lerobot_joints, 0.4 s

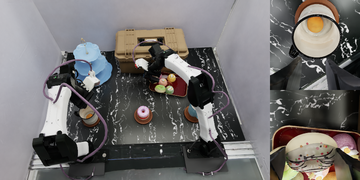R joints 28 128 113 -55 -17 -54, 436 -60 89, 15 41 -90, 99 -12 11, 60. L joints 7 75 72 -76 14 50, 225 312 185, 23 -21 -95, -70 -71 -1, 32. Camera -163 50 934, 52 0 -86, -4 -100 -2
{"right_j1.pos": 28.1, "right_j2.pos": 128.2, "right_j3.pos": 112.7, "right_j4.pos": -55.1, "right_j5.pos": -17.5, "right_j6.pos": -53.9, "right_grip.pos": 67, "left_j1.pos": 6.5, "left_j2.pos": 74.6, "left_j3.pos": 72.0, "left_j4.pos": -75.9, "left_j5.pos": 14.2, "left_j6.pos": 49.6, "left_grip.pos": 35}

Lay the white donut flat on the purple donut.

{"right_j1.pos": 28.1, "right_j2.pos": 126.5, "right_j3.pos": 113.9, "right_j4.pos": -57.3, "right_j5.pos": -17.1, "right_j6.pos": -53.9, "right_grip.pos": 51, "left_j1.pos": 6.5, "left_j2.pos": 74.6, "left_j3.pos": 72.0, "left_j4.pos": -75.9, "left_j5.pos": 14.2, "left_j6.pos": 49.6, "left_grip.pos": 34}
